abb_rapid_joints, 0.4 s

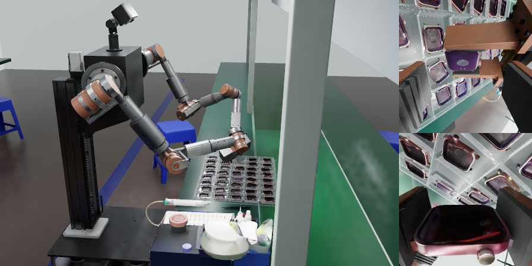R joints -55 93 78 -61 46 76 77, 503 44 88, 1 70 -71, -82 -40 -41, 45. L joints -117 -88 116 -93 -49 82 -47, 501 84 136, 1 -71 -70, 0 -70 71, 50. Camera 517 -1776 874, -10 93 -34, 99 10 0
T_ROB_R: MoveAbsJ [-54.8,93.5,77.6,-61.1,46.4,76.4,77.2], vmax, fine, tool0;
T_ROB_R: g_MoveTo 45.2;
T_ROB_L: MoveAbsJ [-117.4,-87.5,115.7,-92.8,-48.9,82.0,-46.9], vmax, fine, tool0;
T_ROB_L: g_MoveTo 50.0;

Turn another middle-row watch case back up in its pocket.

T_ROB_R: MoveAbsJ [-56.6,97.1,84.5,-62.0,40.8,79.5,108.4], vmax, fine, tool0;
T_ROB_R: g_MoveTo 33.7;
T_ROB_L: MoveAbsJ [-117.2,-87.5,115.8,-92.9,-48.6,82.0,-47.1], vmax, fine, tool0;
T_ROB_L: g_MoveTo 49.8;
